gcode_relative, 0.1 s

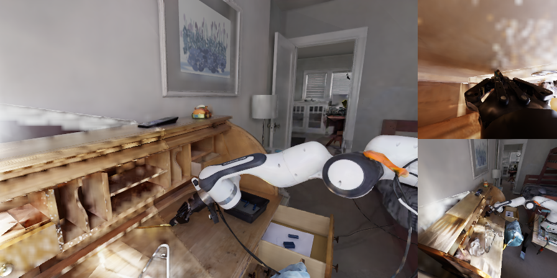R 859 306 16, 45 63 -64, -81 58 0, 7. Camera 167 679 543, 75 -63 -21, -64 -76 -1

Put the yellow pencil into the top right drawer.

G91 G1 X0.0 Y0.0 Z0.0 A0.1 B-0.2 C0.0 S0.1
